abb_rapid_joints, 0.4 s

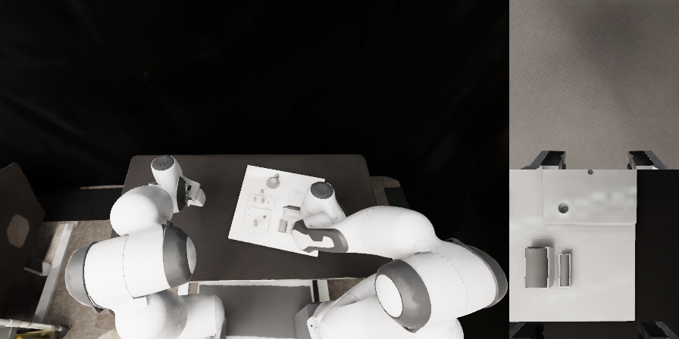R joints 33 -15 -24 -168 -13 153 81, 325 -176 154, 0 0 -100, -24 -97 0, 60. L joints 4 -4 4 -151 0 147 67, 423 311 180, 0 0 -100, -24 -97 0, 39. Camera -81 49 1200, 54 -2 -84, -3 -100 1
T_ROB_R: MoveAbsJ [33.3,-15.2,-24.0,-167.7,-13.5,152.8,81.0], vmax, fine, tool0;
T_ROB_R: g_MoveTo 60.4;
T_ROB_L: MoveAbsJ [4.4,-3.8,4.0,-150.9,0.5,147.2,67.0], vmax, fine, tool0;
T_ROB_L: g_MoveTo 39.2;

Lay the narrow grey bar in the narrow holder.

T_ROB_R: MoveAbsJ [33.3,-15.0,-24.0,-167.5,-13.4,152.9,81.0], vmax, fine, tool0;
T_ROB_R: g_MoveTo 60.3;
T_ROB_L: g_MoveTo 39.7;
